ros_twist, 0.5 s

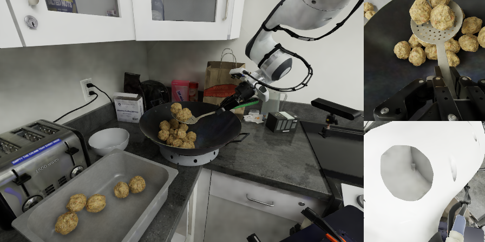R 610 -92 179, 18 78 -59, 89 -39 -24, 17. Camera 47 362 492, 80 -39 -46, -44 -90 1

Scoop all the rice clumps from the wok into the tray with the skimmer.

twist: {linear: {x: 0.000, y: 0.000, z: 0.000}, angular: {x: -0.01, y: 0.01, z: 0.01}}
gripper: {position: 0.000}
